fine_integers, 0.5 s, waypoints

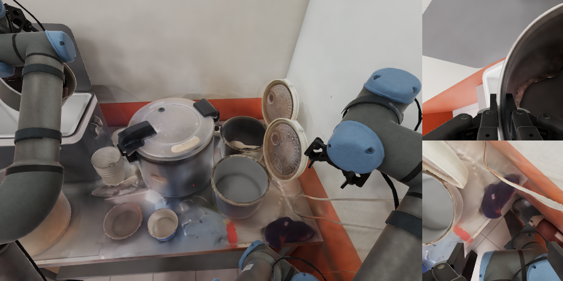R 241 -352 489, 7 -6 -100, -73 -69 -1, 88. L 683 656 643, 53 56 -64, -14 -69 -71, 11. Camera -81 -9 999, 68 -5 -73, -5 -100 1
24101,-35226,48882,28596,-12331,1307,8757,68342,65605,64273,-22979,4444,-5872,1137

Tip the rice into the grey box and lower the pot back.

24101,-35225,48879,28592,-12332,1302,8730,68320,65205,63873,-24317,4238,-6063,49
